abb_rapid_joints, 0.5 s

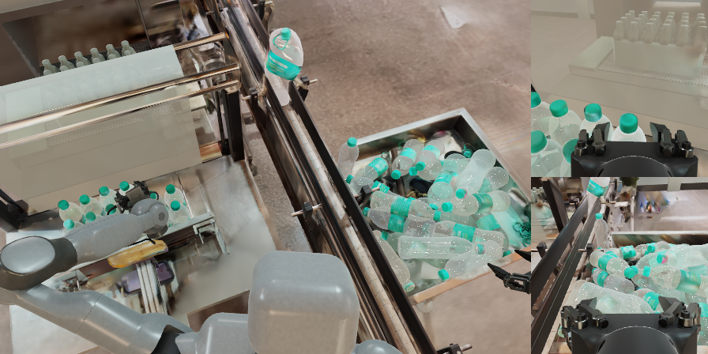R joints 24 -39 -38 91 56 -32 -80, 287 -575 306, 71 39 -59, 47 -88 -3, 89. L joints 95 32 -40 -115 -138 -20 -59, 529 500 139, 63 56 -54, 67 -75 0, 60. Camera -127 5 1296, 53 3 -85, 6 -100 0
T_ROB_R: MoveAbsJ [24.0,-38.8,-37.6,91.4,56.3,-32.0,-79.5], vmax, fine, tool0;
T_ROB_R: g_MoveTo 89.4;
T_ROB_L: MoveAbsJ [94.7,32.2,-39.8,-114.7,-138.3,-20.0,-59.1], vmax, fine, tool0;
T_ROB_L: g_MoveTo 59.6;

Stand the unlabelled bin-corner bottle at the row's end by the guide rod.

T_ROB_L: MoveAbsJ [101.2,41.0,-48.7,-107.7,-135.0,-14.7,-50.8], vmax, fine, tool0;
T_ROB_L: g_MoveTo 60.1;
